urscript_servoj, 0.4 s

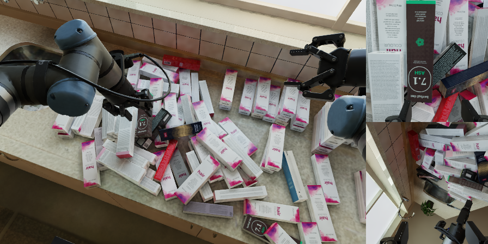R joints -79 -103 -98 -34 145 96, 601 -103 376, 16 86 -49, -87 -11 -49, 71. L joints -69 -87 -118 -68 73 -1, 469 259 172, 8 -29 -95, 36 -88 30, 62. Camera 153 11 791, 47 16 -87, 33 -94 1
servoj([-1.3825, -1.7937, -1.7156, -0.5941, 2.5349, 1.6786]) # right
rq_move(49) # right
servoj([-1.2034, -1.5209, -2.0593, -1.1894, 1.2774, -0.0088]) # left
rq_move(73) # left

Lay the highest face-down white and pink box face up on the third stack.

rq_move(51) # right
servoj([-1.0964, -1.4693, -2.1303, -1.3156, 1.3784, 0.1610]) # left
rq_move(74) # left
